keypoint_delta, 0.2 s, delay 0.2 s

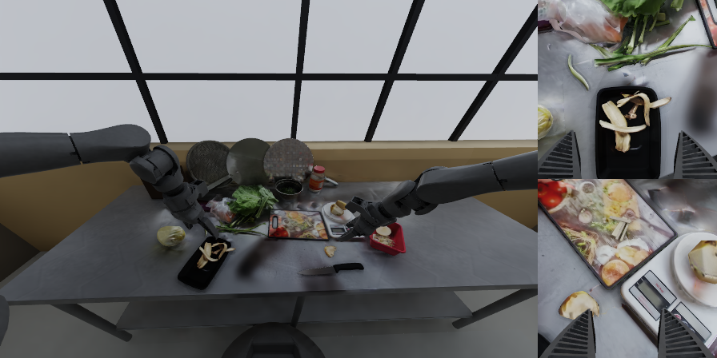R 351 581 450, -17 92 35, 67 -15 72, 81. L -263 504 394, 6 99 15, 94 0 -34, 119. Base. Camera 672, 0 54 84, 100 0 0

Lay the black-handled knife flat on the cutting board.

R492491461528505426455516480 L500500500500500500500500500 B500500500
